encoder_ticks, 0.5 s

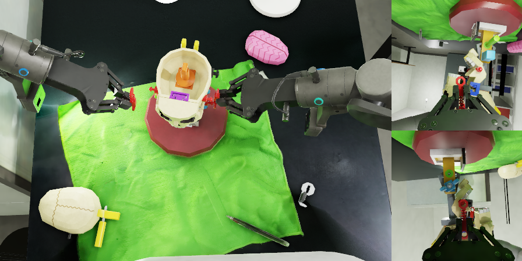R joints 83 53 -118 -98 -114 7 -28, 396 -34 162, 13 87 -48, -99 16 3, 8. L joints -76 52 102 -76 123 7 68, 392 130 168, -20 -82 -53, 98 -16 -13, 8. Camera 105 19 891, 30 -1 -95, -3 -100 0
2994,2650,702,929,750,2128,1734,8,1186,2644,3207,1189,3447,2126,2822,8

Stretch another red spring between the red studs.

2992,2651,703,931,750,2127,1732,0,1159,2615,3245,1233,3423,2190,2844,0
